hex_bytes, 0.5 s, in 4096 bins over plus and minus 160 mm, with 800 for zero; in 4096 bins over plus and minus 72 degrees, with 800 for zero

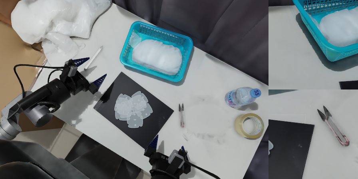R 120 795 -82, 24 63 74, 90 13 -41, 103. L -171 806 216, 68 37 64, 71 -11 -69, 103. Camera 919, -2 99 15, 100 2 0

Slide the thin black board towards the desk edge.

931673AE49B462A9340007D3A4197863854A6AF000
